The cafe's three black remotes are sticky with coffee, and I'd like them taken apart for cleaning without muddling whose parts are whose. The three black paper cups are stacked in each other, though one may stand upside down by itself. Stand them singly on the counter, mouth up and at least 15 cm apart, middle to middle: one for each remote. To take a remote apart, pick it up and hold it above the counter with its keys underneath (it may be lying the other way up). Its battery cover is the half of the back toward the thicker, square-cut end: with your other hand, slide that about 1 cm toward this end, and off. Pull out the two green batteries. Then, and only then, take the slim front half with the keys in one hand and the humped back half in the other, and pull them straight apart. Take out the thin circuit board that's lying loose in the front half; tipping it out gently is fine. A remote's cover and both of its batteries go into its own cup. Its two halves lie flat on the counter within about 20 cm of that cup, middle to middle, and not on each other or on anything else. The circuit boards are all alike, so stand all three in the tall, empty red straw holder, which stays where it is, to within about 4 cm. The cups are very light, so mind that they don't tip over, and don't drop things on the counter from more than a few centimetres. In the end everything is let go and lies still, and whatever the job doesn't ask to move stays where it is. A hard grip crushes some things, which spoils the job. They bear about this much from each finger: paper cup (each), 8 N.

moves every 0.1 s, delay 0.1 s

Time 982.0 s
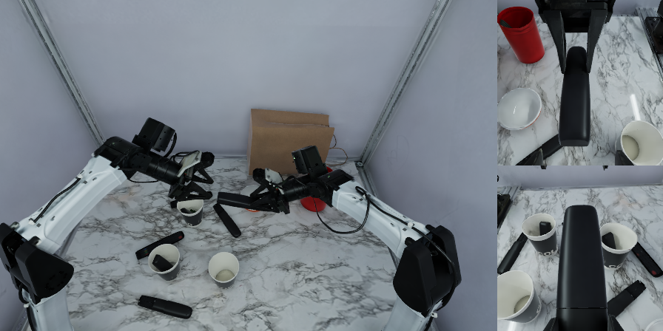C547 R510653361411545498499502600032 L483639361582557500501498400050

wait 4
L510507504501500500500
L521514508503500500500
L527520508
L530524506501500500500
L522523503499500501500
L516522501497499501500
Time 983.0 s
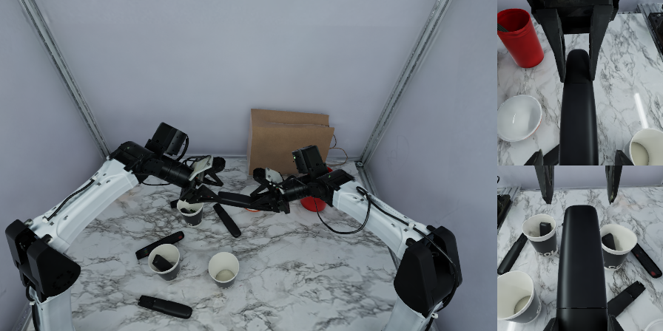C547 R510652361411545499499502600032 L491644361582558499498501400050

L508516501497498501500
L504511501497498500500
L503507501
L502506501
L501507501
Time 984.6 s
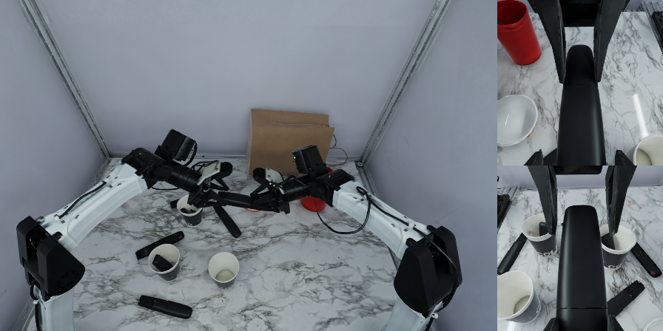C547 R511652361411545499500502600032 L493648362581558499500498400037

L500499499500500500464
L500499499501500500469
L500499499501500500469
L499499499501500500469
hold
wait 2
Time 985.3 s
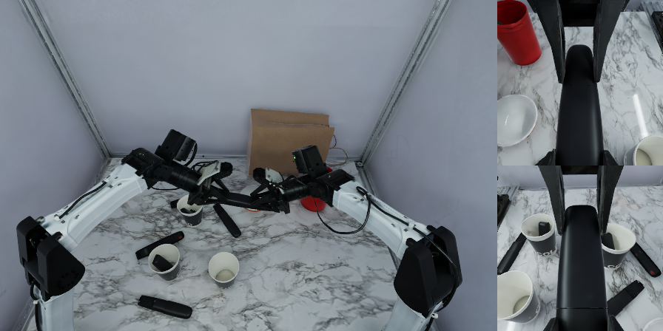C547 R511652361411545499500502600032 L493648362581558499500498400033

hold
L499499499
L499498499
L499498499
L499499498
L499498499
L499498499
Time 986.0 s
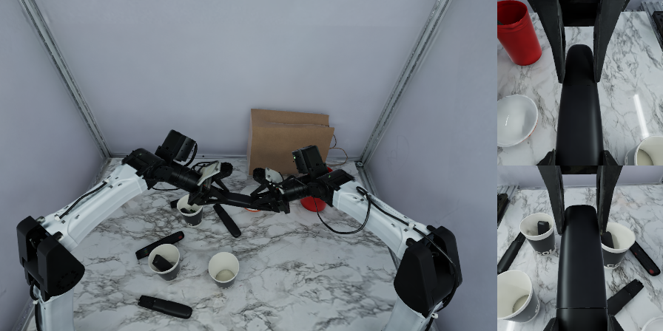C547 R511653362411545500500502600032 L493649362582558499500498400033

L500498499
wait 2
L499499499500500501514
L499499499500500501507
L500499499500500501506
L500496501
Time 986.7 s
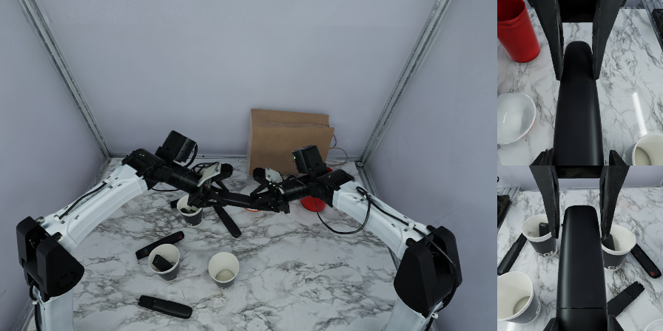C547 R510652361410544498499501600032 L493650361580560498500497400039

R501502500 L500495503
R501502501 L501494504
R501502501 L501495503
R501502501 L501494503
R501502501 L501497502
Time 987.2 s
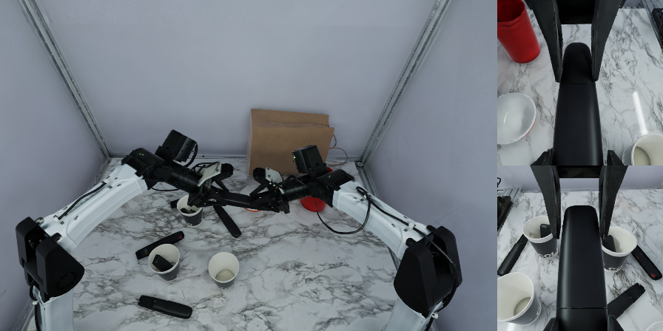C547 R510652361410544498499502600032 L493648361581559499500499400039

R501502501 L501498501500501499461
R501502501 L501500501499501499461
R501502501 L501502500498501499469
R501502501 L501502500498501499469
R501502501 L502502500499501499469
R501503501 L502502500
R501502501 L502502500
R501502501 L502502500
R501502501 L502502500
R501502501 L502502500
R501502501 L501502500
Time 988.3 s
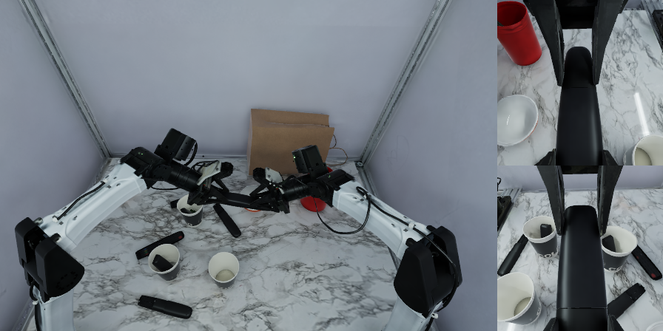C547 R510652361410544498499502600032 L493647361581559499500499400032

R501502501
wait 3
L494500498498501500490
L488500496497501501490
L481493494496501502490
L474486493495500503490
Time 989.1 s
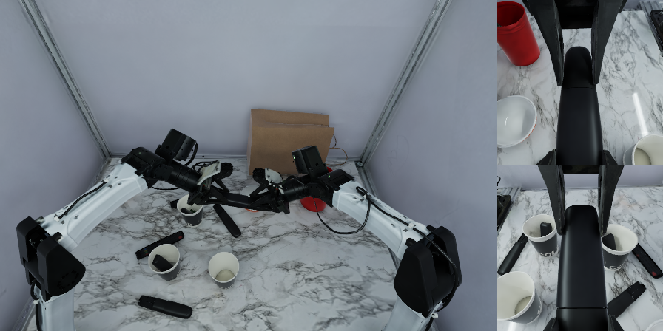C547 R510652361410544498499502600032 L493647361581559498499498400032

L481470494497498502490
R503502501 L489457495500497500490
R505507500 L502470481500496502490
R505513499499499496490 L511485467500495504490
R504519498497499495490 L506511447499498521490
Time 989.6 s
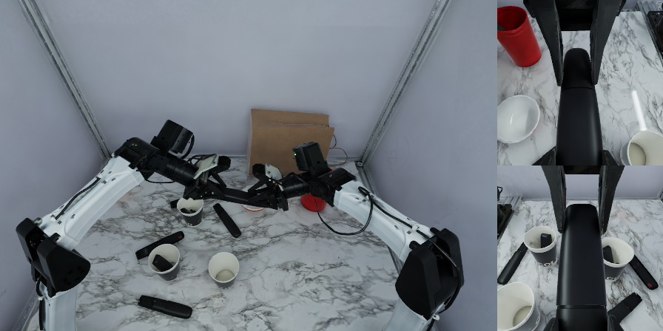C547 R509648360409542497497501600032 L493643360579562499500499400032

R502517501498500496490 L496525432500502536490
R500511506 L487535424502507547490
R499509510499504499490 L480546417502512552490
R501509515498507498490 L478563417499516555490
R502504520499509499490 L475576417496518557490
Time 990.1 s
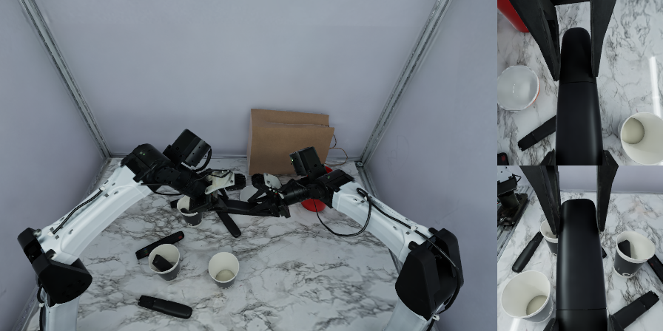C547 R509653354411545489489503599032 L494647352554583515506514401033

R501496526501510501490 L480592425491517553490
R499487530504510504490 L485605429488516550490
R497477533508509507490 L484607430483515546490
R494464535511509512490 L483608430481514544490
R491450536515507517490 L480597429479513540490
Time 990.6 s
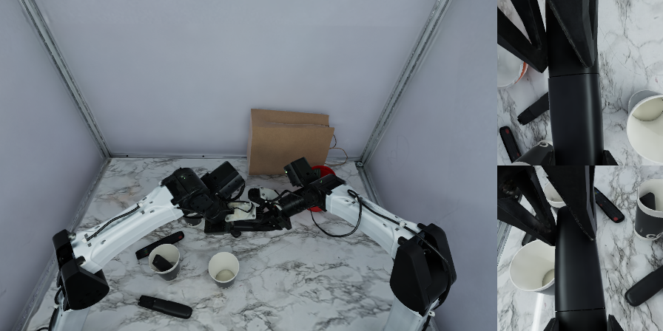C547 R514669351422561485497519598032 L497669349524594524500524403033

R486438537518505522490 L476588428477513538490
R483431538521503524490 L473578427476513536490
R485443516513500518500 L477550457487507525490
R485461497506497512500 L471541470488502522490
R488480490501496507500 L469540475489501521490
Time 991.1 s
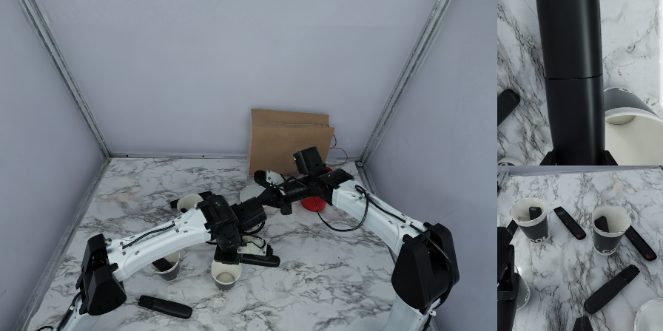C547 R512652363411546502502499600000 L499682336511599511485512402033

R492495491498497503500 L469540475489501521490
R496505495497498500500 L469540475489501521490
R500508499497500499500 L468540475489501522490
R501509501 L468539474489501522490
R501509501 L468539474489501522490
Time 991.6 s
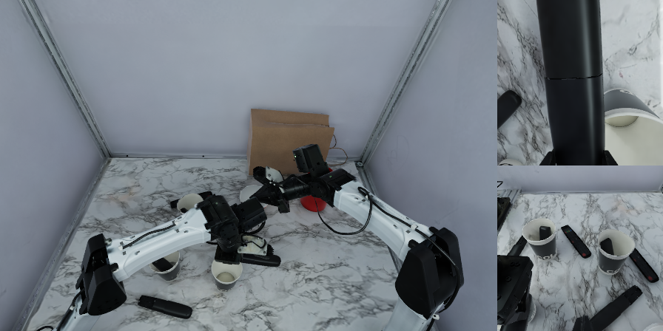C547 R510650361410543499499500600000 L500682336511599511485513402033

R501509501 L468539474488501522490
R501509501 L467539474489501522490
R502509501 L468539474489501522490
R501508501 L468539474489501522490
R501508501 L468539474488501522490
R501508501 L468539474489501522490
R502508501 L467539474489501522490
R502506501 L468539474489501522490
R502504501 L467539474488501522490
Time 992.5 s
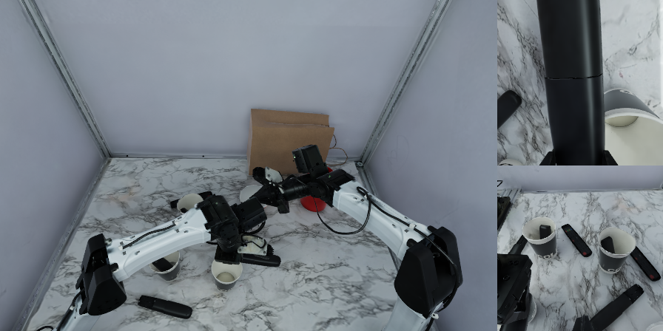C547 R510652361410544499499501600000 L500682336511599511485513402033

R501502501 L467539474489501522490
R501501501 L468539474489501522490
L468539474489501522490
L467539474488501522490
L500500500500500500490
hold
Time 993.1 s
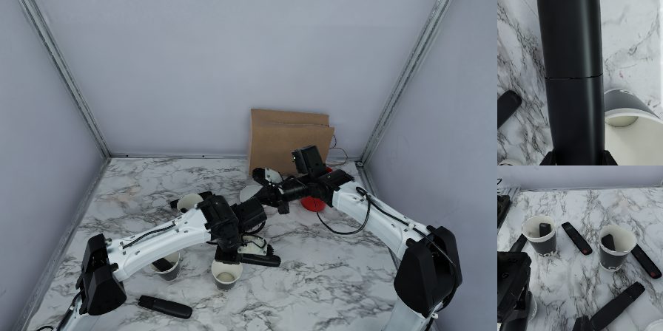C547 R510652361410545499500502600000 L500682336512599511485513402033

hold
L496503498
L494503498500500504490
L494503499501499504490
L494503499501499504490
R500499500500500500540 L491500499500499505490
R501499500500500500540 L489497497500499505490
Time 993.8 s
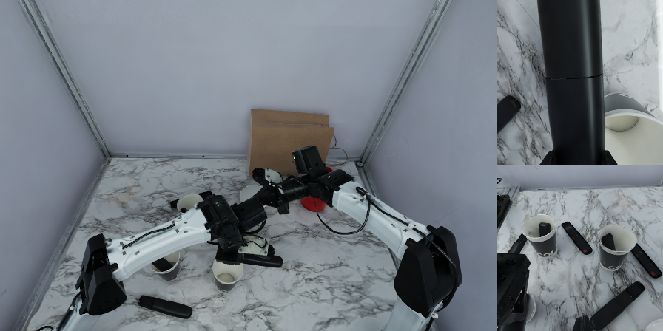C547 R510652361411545499500502600009 L501682335514599510485512402033

R501500500500500500540 L490491498500499505490
R500499500501500500512 L492487499501499504490
R500499501501500500507 L494483500
L496481501
L498480502503500500490
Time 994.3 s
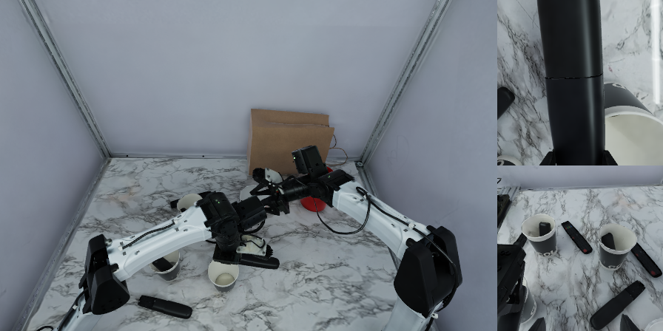C547 R510652361411545499500502600049 L498678334509599507484509402032

L501481503503500499490
L500487503503499499490
L499492503
L498496502
L499496503
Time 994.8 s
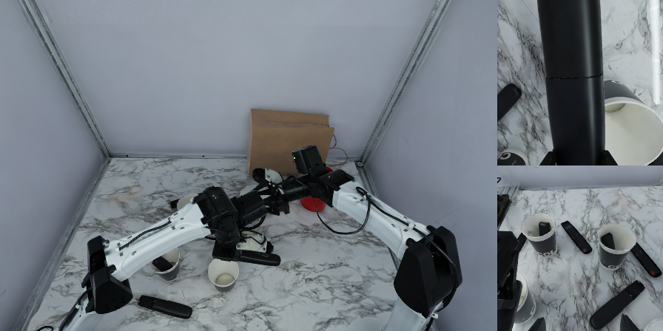C547 R510652361411545499500502600049 L498675334510599508485509402032

L500496503
L500496503
L500496503
L500496503
L500496503
L500496502
L501497501
L501497501
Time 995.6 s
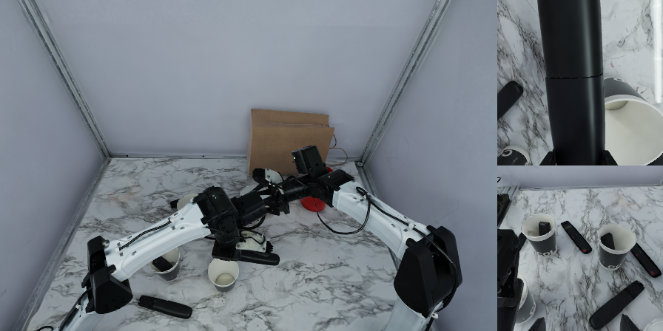C547 R510652361411545499500501600049 L498675335509599509485511402032

L501497500
L501497500
L501497500
L501497500
L501497500
L500497500
L500497500
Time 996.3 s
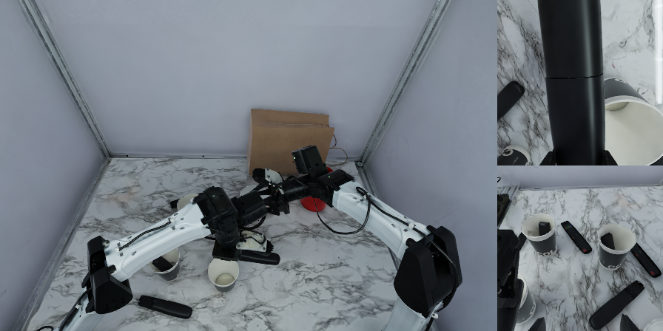C547 R510652361411545499500501600049 L498675335510599510485511402032

L500498500
L500497500
L500498500
L500498499
L500498499
L500498500
L499496502500501496490
L499494503500501493490
L490493505498501490490
L484491506496501487490
R511501493501499501500 L471492511494499486490
R521503487502499503500 L464491515494499485490
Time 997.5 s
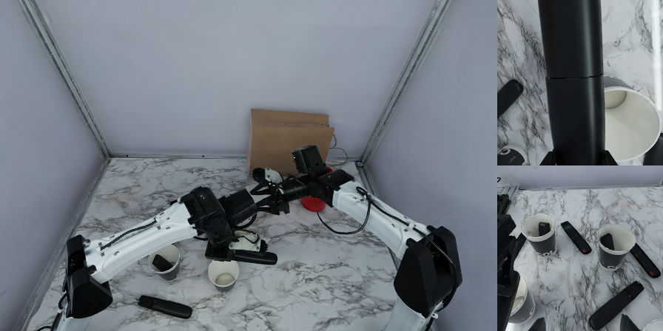C547 R510652361411545499500501600049 L492672334518598508487511401032

R528509475503500503500 L461492515493499485490
R529509464504501505500 L461493512493500485490
R507504457506501507500 L465497510493499487490
R484501455506500508500 L468501508493499490490
R470505459503498506500 L483504505495500493490
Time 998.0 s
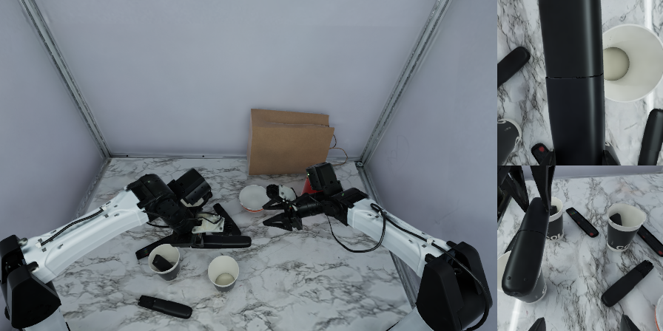C547 R517660348410544501501500600049 L473666340532595505497507400032

R466510464499497503500 L495507502496502496490
R480507480 L503508499496503497490
R491503491 L505509498496504498490
R499502497499503501500 L504509498496503498490
R501502496 L503509499496503499490
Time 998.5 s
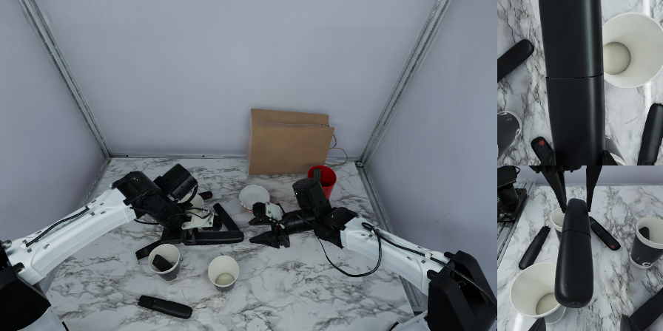C547 R510661342409542499498500600049 L472666340534594505497506400032

R501503495 L502509499496502499490
R501503494 L501508500497501500490
R501501494 L500508502
R500497496 L500508502
R499494497 L500507502
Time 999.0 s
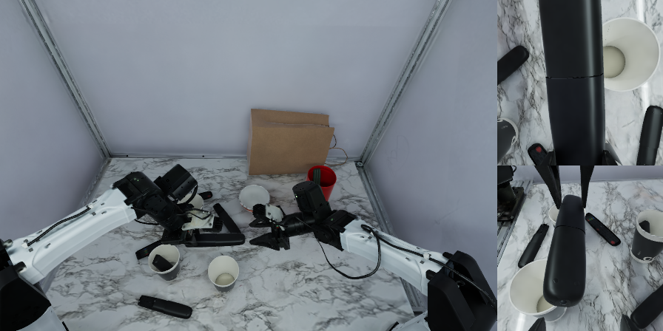C547 R510663341409543499500502600049 L472667339536593502495504400032

R499495499 L500505501
L499502501
hold
R500502500
hold
hold
R500502500
hold
R500502500
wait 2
R493500500493502502511
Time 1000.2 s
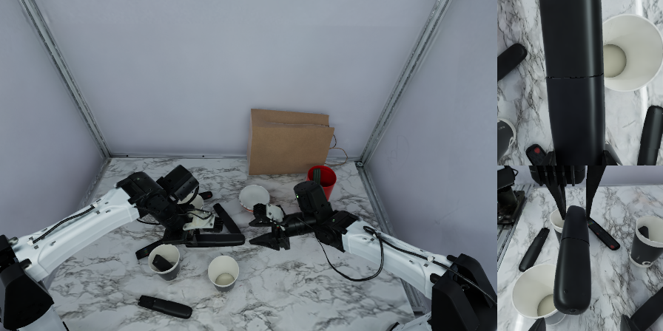C547 R510662341409542500500501600049 L472668340535593501495503400032

R486499500486504504511
R475502499481505504507
R468507499479505504500
R466512500485503503500
R468510503493503502500
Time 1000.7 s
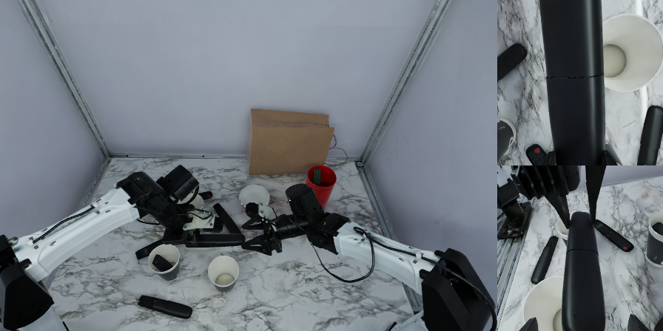C547 R501666338409540494503521598059 L472668340535593501495503400032

R473504505498502502500
R477499505
R483494507502501503500
R489491508502501503500
R492489509502501503500
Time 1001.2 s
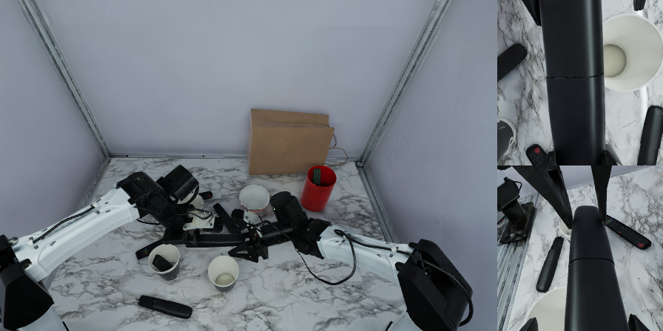C547 R496670336409541493503524597059 L472668340535593501495503400032

R494490509502501503500
R494491508502501503500
R494491508502501502500
R495492507
R497495505
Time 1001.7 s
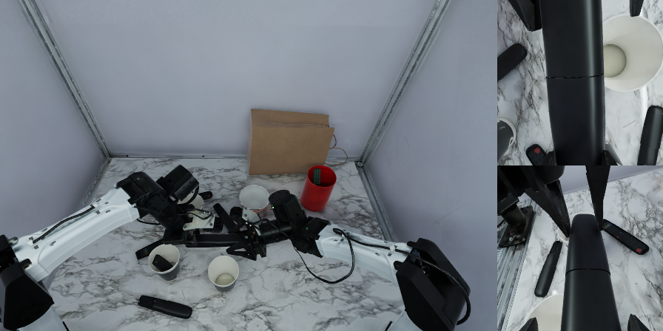C547 R495667338408539494503522597059 L472668340535593501495503400032

R499499502
R501502501
R501502500
hold
hold
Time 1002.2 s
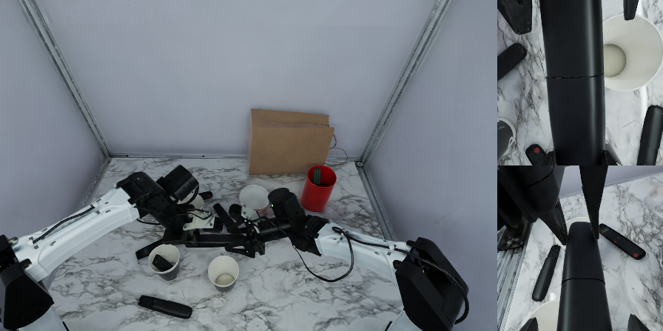C547 R494667339408539495504522598059 L472668340535594501495503400032

R501501500500500500460
R501501500500500500460
R501501500500500500460
R501501499500500500465
R501501500500500500465
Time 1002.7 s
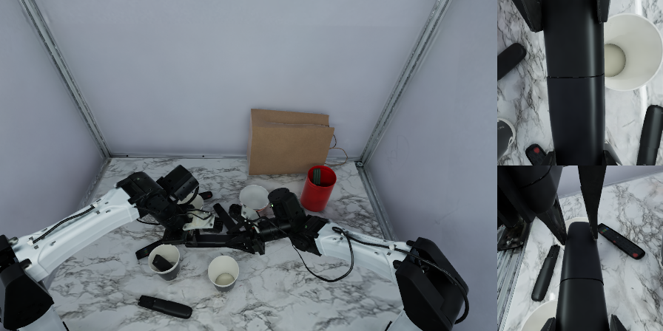C547 R494667339408539495504522598035 L472668339535594501495503400032

R501501499500500500465
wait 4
L500499500500500500525
L501499500500500500525
L500499500500500500524
hold
R500498501
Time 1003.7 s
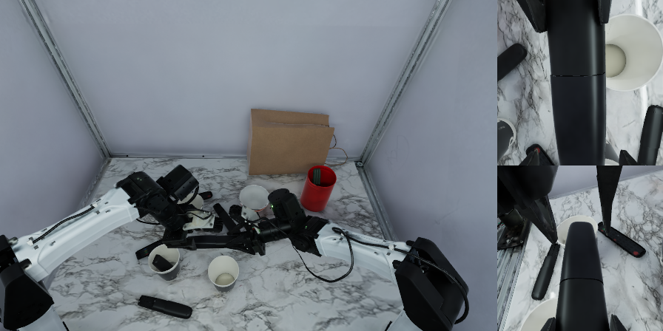C547 R494668338408539495504522597035 L472668340535594501495503400056

R500497501
R500498501
R500498500 L493495497499501501500
R500497500 L486490494498501502500
R500498501 L482482494498501500500
R500498501 L482475495498502498500
R508489500504497507490 L494466503498503487494
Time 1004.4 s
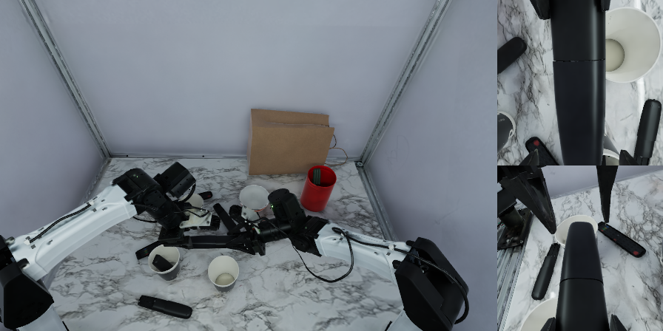C547 R494668338408539495504522597035 L469666340533594500497501400056

R517479500508495513490 L507457509498503476494
R534469508513495520490 L516446520497503465500
R546457517516495525490 L521439528496502458500
R536450532519496526490 L522438533497502457500
R521451541519496525490 L522447534497502461500
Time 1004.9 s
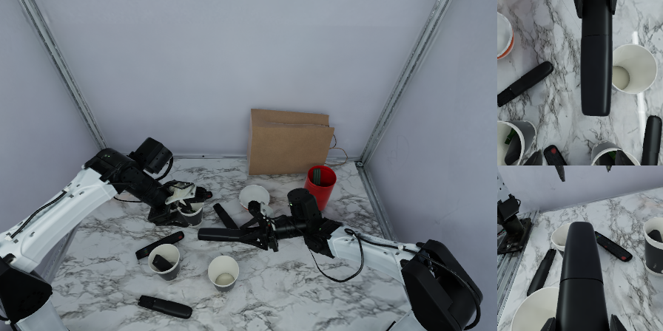C547 R507662346403523500503515599035 L468647352563578503502502400051

R501463538515496520490 L519466526496503470500
R488477532510495515490 L515476519496503477500
R484486525506497510490 L512483509497503484500
R486489520504498508490 L510486503498503488500
R491490513503499505490 L509489499499503492500
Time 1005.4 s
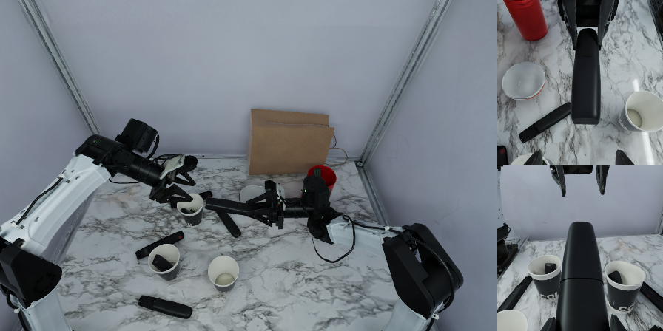C547 R507656359400506500501503600035 L471640360578562502504499400051

R494491508502499504490 L508492498499503493500
R496493504 L507493498499502494500
R496493504 L507494498499502495500
R496496504 L506496499499502496500
R497497504 L504498499499502497500
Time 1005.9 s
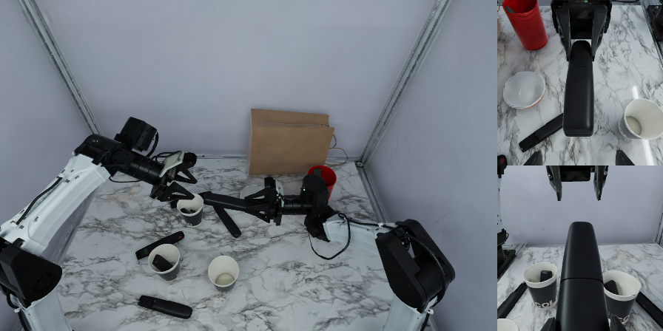C547 R506655360400503500500501600035 L472638360581559501502499400051

R497498504 L503500499
R498499502
hold
hold
hold
